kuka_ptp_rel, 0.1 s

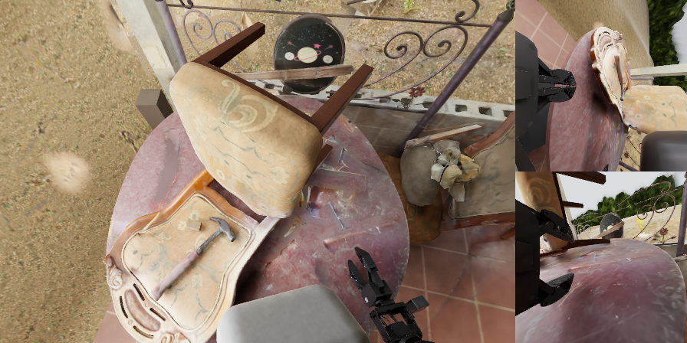R joints 52 -65 15 -130 -143 -26 28, 304 -264 61, 89 28 -35, -39 8 -92, 76. L joints 78 21 -27 -82 -22 -67 59, -86 204 66, 90 12 -43, 13 -99 0, 0. Camera 158 11 960, 47 7 -88, 3 -100 -6

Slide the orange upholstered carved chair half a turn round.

R: PTP_REL {A1 1.46, A2 -0.58, A3 -0.83, A4 -0.42, A5 -0.27, A6 -0.08, A7 0.88}
R: GRIP(78.4)
L: PTP_REL {A1 -0.11, A2 0.07, A3 -0.06, A4 -0.04, A5 0.18, A6 0.07, A7 -0.13}
